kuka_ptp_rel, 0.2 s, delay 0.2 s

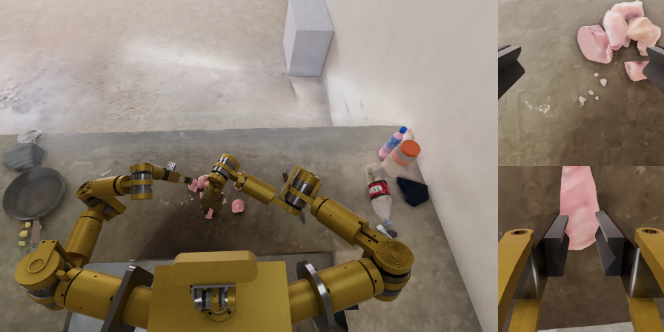R joints -24 111 43 -41 36 92 80, 351 87 61, 6 16 -98, -30 -94 -17, 20. L joints 18 73 -28 -107 -54 113 -72, 479 215 166, 39 -10 -91, -29 -96 -2, 90. Camera -106 -49 1265, 50 -3 -86, -4 -100 2

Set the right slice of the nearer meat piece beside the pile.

R: PTP_REL {A1 -0.91, A2 -8.68, A3 -1.32, A4 -7.35, A5 3.26, A6 -4.38, A7 -11.60}
R: GRIP(13.2)
L: GRIP(90.7)
